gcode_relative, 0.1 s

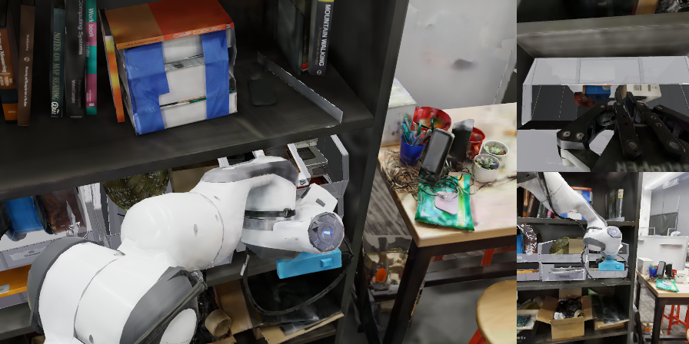R 648 13 92, 56 47 -68, -63 78 2, 13. Camera -135 -309 1013, 67 33 -67, 44 -90 0

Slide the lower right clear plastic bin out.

G91 G1 X1.4 Y0.8 Z-3.6 A0.0 B0.0 C0.0 S12.8
